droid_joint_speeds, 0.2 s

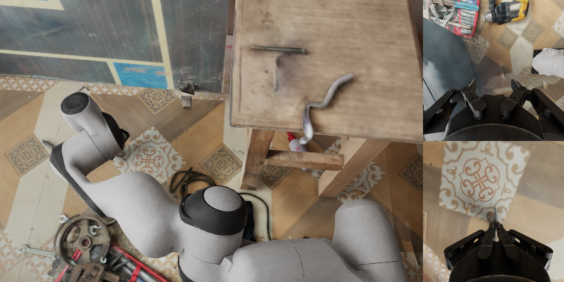R joints 18 72 -55 -71 58 116 111, 712 -496 30, 1 -1 -100, 29 96 -1, 6. L joints -1 -42 -1 -153 1 114 45, 335 271 327, 4 2 -100, -100 5 -3, 85. Camera 301 -171 1057, 9 -39 -92, -98 -22 0

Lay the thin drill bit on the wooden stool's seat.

[0.31, -0.48, -0.43, -0.44, -0.16, -0.33, -0.04, 1.00, 0.00, 0.00, 0.00, 0.00, 0.00, 0.00, 0.00, 0.00]
